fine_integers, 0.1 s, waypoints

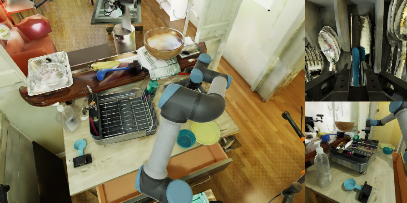R 587 -388 51, 0 16 -99, 0 -99 -16, 16. Camera -104 169 1069, 55 -22 -80, -36 -93 0
58741,-38838,5061,-29788,31,-1,1603

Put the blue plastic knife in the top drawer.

58674,-38642,3938,-29869,19,8,1696
